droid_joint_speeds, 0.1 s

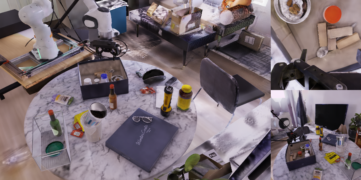R joints 17 10 6 -140 -3 152 -97, 450 187 159, 1 -1 -100, -86 -51 -1, 88. Camera 1427 -648 972, -50 57 -65, 75 66 0

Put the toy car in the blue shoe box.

[0.07, 0.10, -0.02, 0.17, -0.02, -0.05, 0.77, 0.07]
